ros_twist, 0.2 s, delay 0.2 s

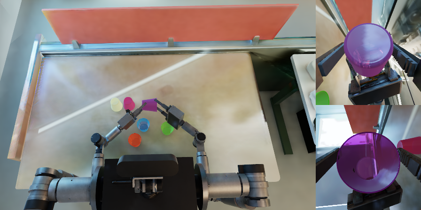R 452 -37 234, 66 75 -6, -8 -1 -100, 79. L 445 30 235, 65 -75 13, -21 -1 98, 63. Camera -23 -19 1367, 38 -2 -92, -3 -100 1

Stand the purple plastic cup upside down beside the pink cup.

right_twist: {linear: {x: -0.002, y: -0.057, z: 0.006}, angular: {x: -0.03, y: -0.03, z: 0.01}}
right_gripper: {position: 0.092}
left_twist: {linear: {x: 0.003, y: 0.061, z: 0.002}, angular: {x: 0.06, y: -0.01, z: 0.00}}
left_gripper: {position: 0.051}
